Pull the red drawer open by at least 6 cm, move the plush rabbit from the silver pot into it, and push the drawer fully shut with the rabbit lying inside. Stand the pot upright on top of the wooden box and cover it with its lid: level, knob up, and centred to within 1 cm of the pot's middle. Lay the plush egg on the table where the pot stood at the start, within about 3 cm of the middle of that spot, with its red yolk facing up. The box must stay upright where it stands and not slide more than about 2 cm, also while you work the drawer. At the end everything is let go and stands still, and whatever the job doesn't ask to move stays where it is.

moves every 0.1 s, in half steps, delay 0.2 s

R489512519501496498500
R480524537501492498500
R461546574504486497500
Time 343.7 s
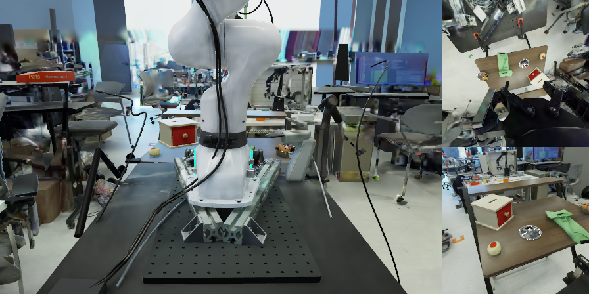C516 R501509547490595529404483523084e509423412

R444564604505478496500
R435586626505472496500
R429602639505466496500
R428618645506462494500
R429628648506458494500
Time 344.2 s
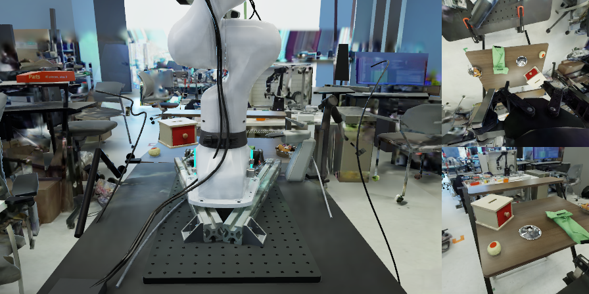C516 R494518559490594532402485513084e509419427

R430636646507456495500
R431638645508456493500
R434638644510456494500
R435638642511456492500
R437636639511456492500
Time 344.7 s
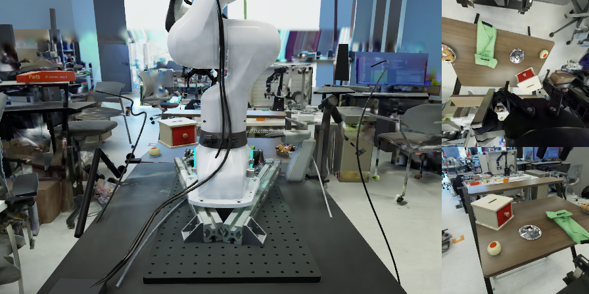C516 R482541580486594532401489487084e506420463

R440634633513458493500
R449624620512460495500
R457616606512464495500
R470596586511468497500
R476580571511472497500
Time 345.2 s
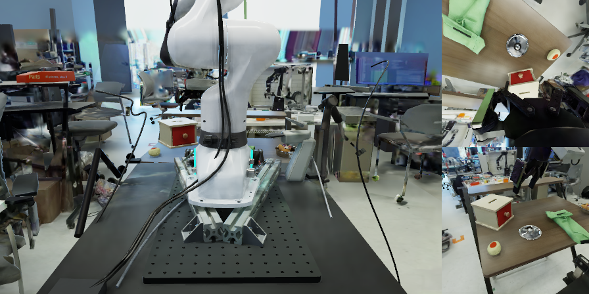C516 R472566599482593532408496462084e502434493

R488558546511478497500
R498542529508482498500
R501522519508486498500
R502506517507490499500
R499496518507494499500
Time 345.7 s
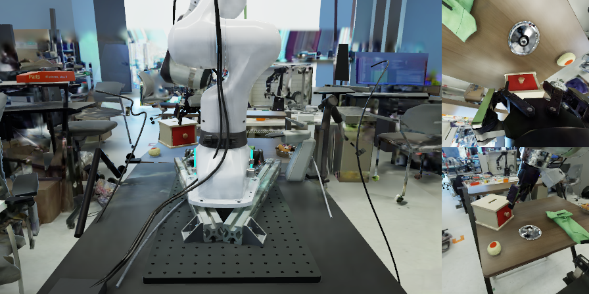C516 R469581606479592533414498449084e503445506

R497492517505494498500
R497492517505496498500
R498494515504496500500
R498496512
R500498509
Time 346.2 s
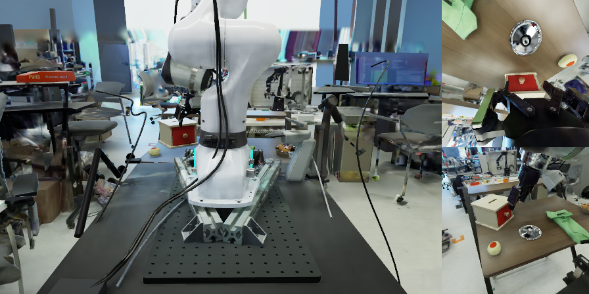C516 R469581606479592534415499447084e505446507

R502502505
hold
hold
hold
hold
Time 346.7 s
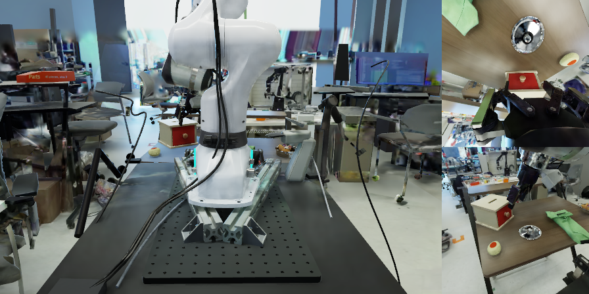C516 R469581608478591535416500447084e505447507

hold
hold
R493512508500500500484
R488524518500500500484
R477548533500500500465
R470566545500502500474
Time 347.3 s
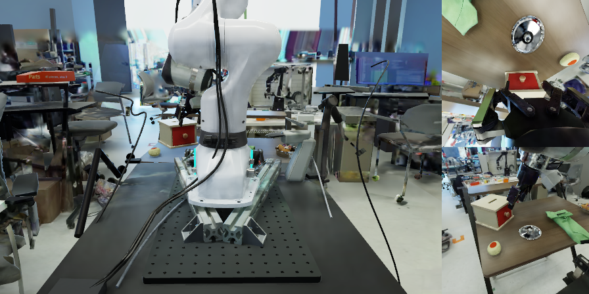C516 R469581608478591535416500446077e505448508

R471574544499502497478
R475576541499502497483
R482562533501504498493
R486546529
R495526522
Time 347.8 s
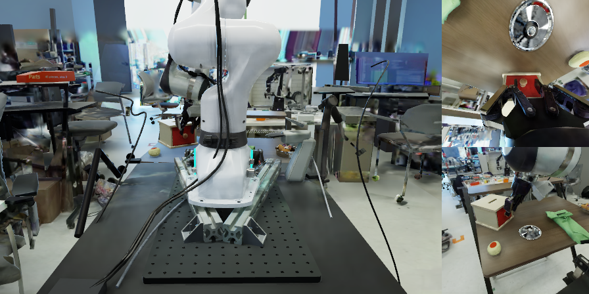C516 R464592613477591534416499445046e503457514

R498512515
R499502511
R499498506
R500498504499504497460
R499500502499504497460
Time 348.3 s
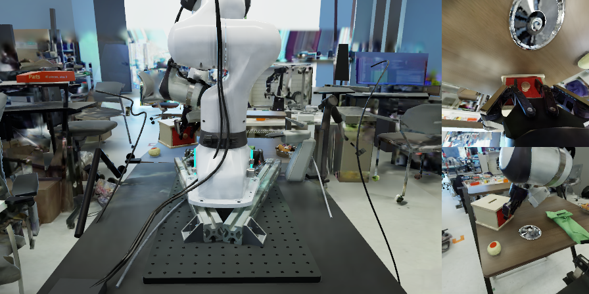C516 R463596616477591535416499445046e501462517

R497500501498504499460
R498500499498502499466
R501500498498502499475
R503500499498500499477
R503500499498500499477
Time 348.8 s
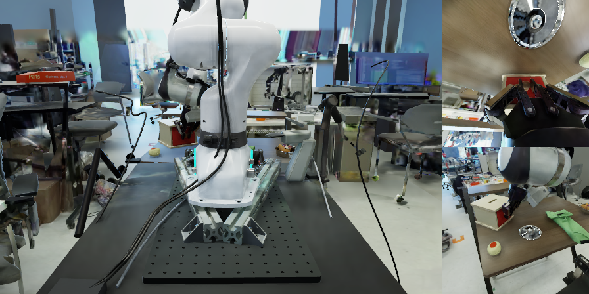C516 R463596617478591535415500447023e500462516

R503500499498500499477
hold
hold
hold
hold
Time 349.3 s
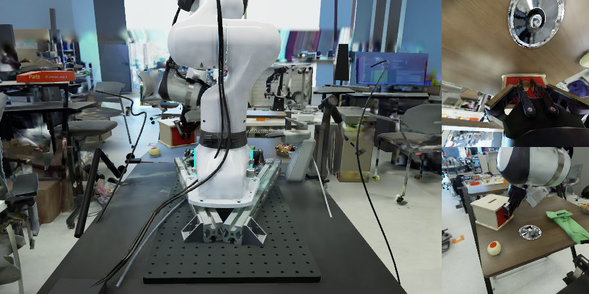C516 R463596617479591535415501447023e499462516

R509500484
R517502473
R526502457
R534504443
R542504432
R545504427
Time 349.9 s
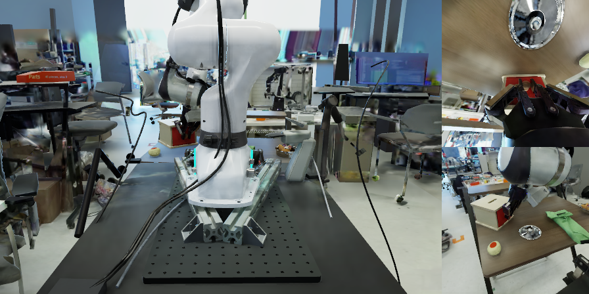C516 R464596616479591535415501447023e500461516

R544504424
R543504428
R535504437
R531502444
R528502449
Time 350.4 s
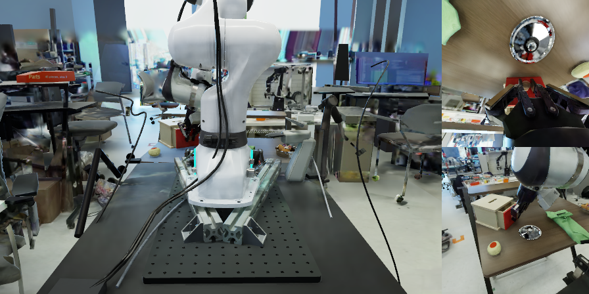C516 R469597607479592534414500448023e505458515

R525500455
R523500458
R519498462
R517498466
R517498466
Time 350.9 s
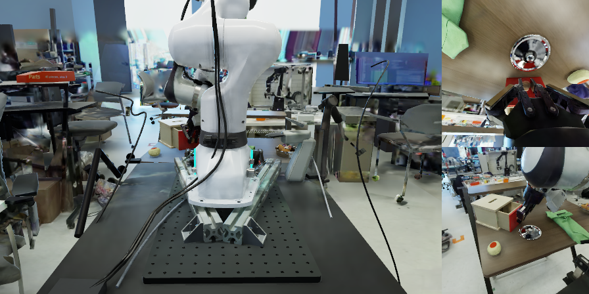C516 R473598602479592534414500449023e508456514

R517498466
R515496469
R513496473
R510496478
R507496479
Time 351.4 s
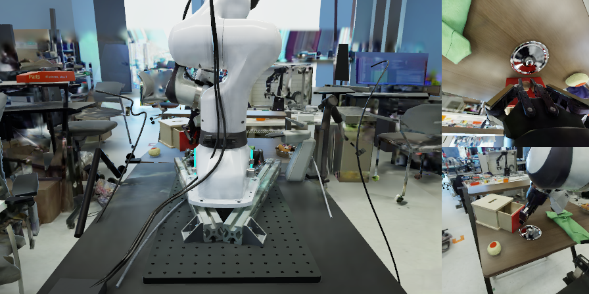C516 R474598600479592534414500449023e509455513

R506496481
R505496482
R501494489
R498494495
R494494499
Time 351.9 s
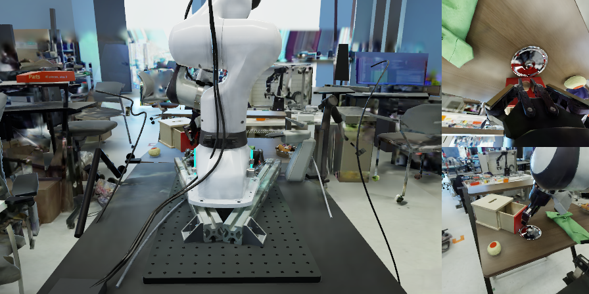C516 R475598597479592534414500448023e511455513

R492494502
R491494504
R493492505
R496492507
R498494508
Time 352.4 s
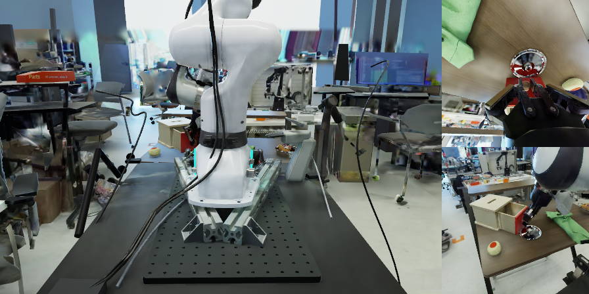C516 R476598596479592534416500446023e511454512

R499494506
R499494506
R499494506
R501494507
R502496505
R502498505
R503500504
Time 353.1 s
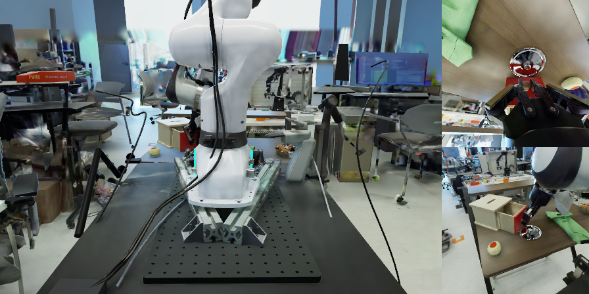C516 R475598596479592534416500446023e511454512

R503502504
R503502504
R503502504
R503502504
R503502504500502500521
R503502504500502500521
R503502504500500500521
R502506497499500502514
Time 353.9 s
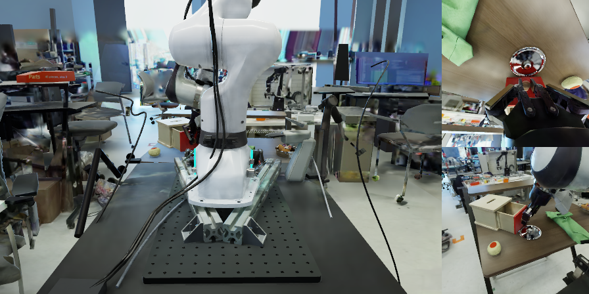C516 R475597597479591535415501447026e511454512

R500510491497500501505
R500512488
R500512488
R499512490
R500510491
R498506495
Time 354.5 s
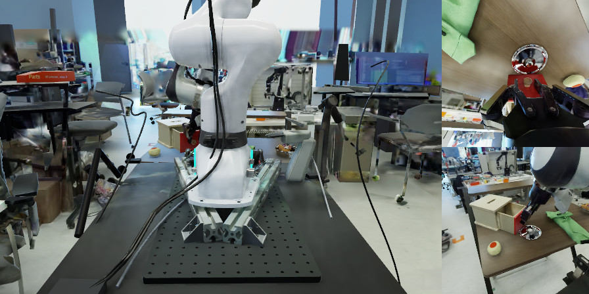C516 R475596598479591536415501447044e511454512

R499504497
hold
R506472490
R513442480
R537404466
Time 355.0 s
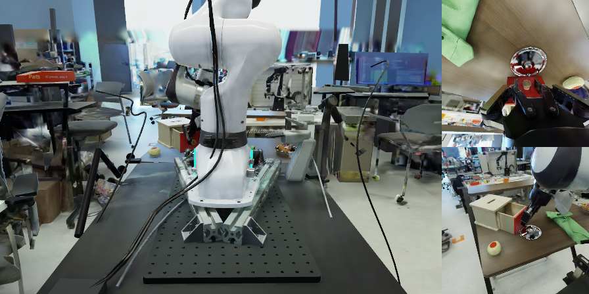C516 R475598597479591535415500447044e512453512

R561370452
R600390455492502498500
R636420461485504494500
R666464473478508490500
R677494486474512490500
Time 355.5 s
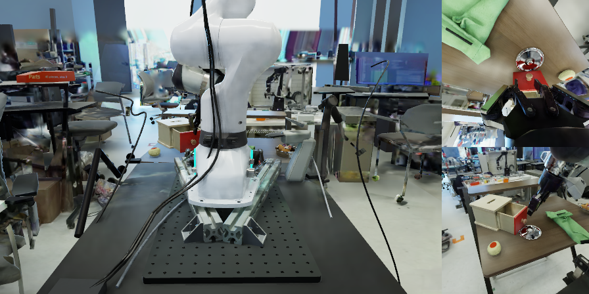C516 R485584594479591535413498450044e518444504

R684502495468516487500
R687498505466518488500
R682490514463522489500
R676484518461526488500
R669486521461526488505
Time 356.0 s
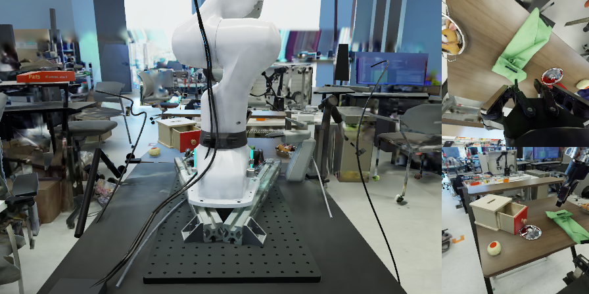C516 R517584590487597520408496460044e525439498

R667494524461526488505
R664504527459526487506
R664510527459528487500
R646514529460526485500
R632516530462524486500
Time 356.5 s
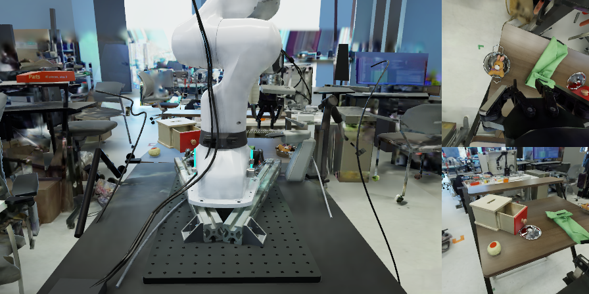C516 R555580589495600494402493481050e530444501

R598520522467522486500
R571524517470518488500
R531546506476512489500
R503562499483508490500
R489564503490504492500
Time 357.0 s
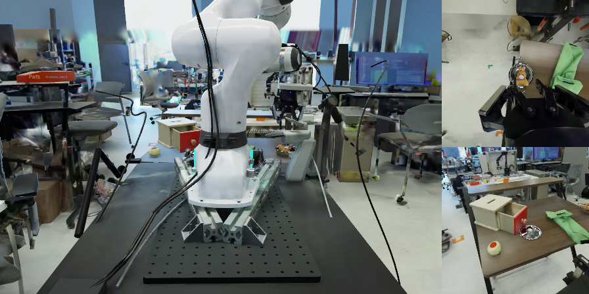C516 R575582588497596473400497498050e535458510

R483556509494500494500
R494532515497498494500
R504514521501498494500
R509502521501498494500
R510498519501498494500
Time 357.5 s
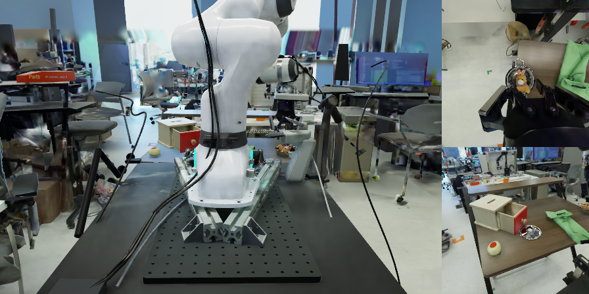C516 R573592586497594467400498501050e534466514

R511500517501498494500
R508502514
R505502512
R502504508
R502502505
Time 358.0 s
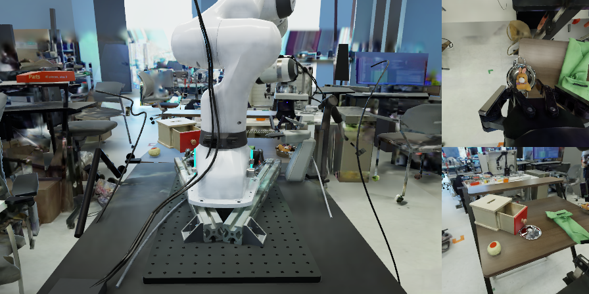C516 R574592588499594467400499501050e534466515

hold
hold
hold
hold
hold
